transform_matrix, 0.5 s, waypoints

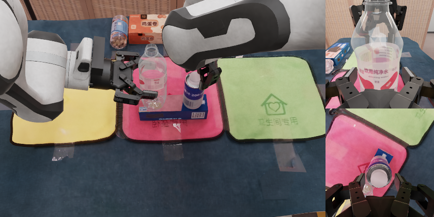R 481 -69 171, 0 0 -100, -88 -47 0, 55. L 484 37 155, 1 -97 -26, -100 -1 -1, 80. Camera -1 31 813, 52 -2 -85, -4 -100 0
right matrix: 0.473 -0.881 -0.003 0.481 -0.881 -0.473 -0.001 -0.069 -0.001 0.003 -1.000 0.171; gripper: 0.055
left matrix: -0.006 -1.000 0.012 0.484 -0.260 -0.010 -0.966 0.037 0.966 -0.009 -0.260 0.155; gripper: 0.080

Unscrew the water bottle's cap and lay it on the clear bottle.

right matrix: 0.472 -0.882 -0.006 0.481 -0.882 -0.472 0.002 -0.069 -0.004 0.004 -1.000 0.230; gripper: 0.085
left matrix: -0.001 -1.000 0.010 0.484 -0.261 -0.010 -0.965 0.059 0.965 -0.003 -0.261 0.161; gripper: 0.085
